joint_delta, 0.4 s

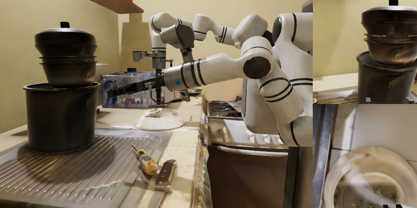R joints 101 83 -140 -39 -78 -96 213, 407 -69 87, 0 2 -100, 17 -99 -2, 16. L joints -1 -108 43 121 107 75 -152, 430 327 182, 94 -25 -25, -25 -97 1, 62. Camera 213 907 262, 20 -96 -18, -98 -20 -1

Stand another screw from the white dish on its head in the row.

R523523485549505487834501
